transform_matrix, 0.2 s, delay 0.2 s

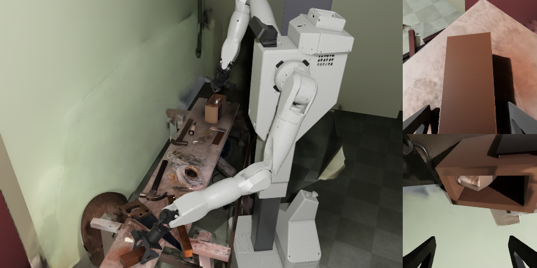R 226 -550 217, 12 -48 -87, 64 71 -30, 75. L 719 540 18, 65 27 -71, 40 -92 1, 76. Camera 575 1577 1328, -9 -82 -56, -99 11 0
right matrix: -0.758 0.641 0.121 0.226 0.522 0.708 -0.476 -0.550 -0.391 -0.297 -0.871 0.217; gripper: 0.075
left matrix: 0.650 0.395 0.649 0.719 0.286 -0.919 0.273 0.540 0.704 0.009 -0.710 0.018; gripper: 0.076

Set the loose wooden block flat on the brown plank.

right matrix: -0.758 0.641 0.122 0.227 0.522 0.708 -0.476 -0.550 -0.391 -0.298 -0.871 0.217; gripper: 0.076
left matrix: 0.646 0.388 0.658 0.723 0.278 -0.922 0.271 0.542 0.711 0.007 -0.703 0.020; gripper: 0.000
